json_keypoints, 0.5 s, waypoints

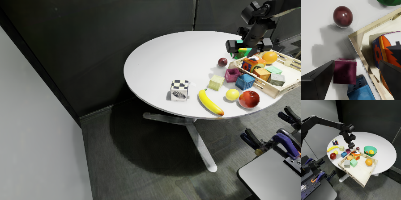R 488 -113 122, 31 -13 -94, -46 -89 -3, 67. Camera 42 543 527, 68 -22 -70, -41 -91 -10
{"arm": {"points": [450.9, -97.7, 235.6, 507.6, -74.9, 123.6, 467.7, -151.7, 121.2]}}

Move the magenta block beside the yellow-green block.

{"arm": {"points": [436.3, -59.1, 200.9, 482.5, -33.3, 84.6, 441.0, -110.7, 84.0]}}
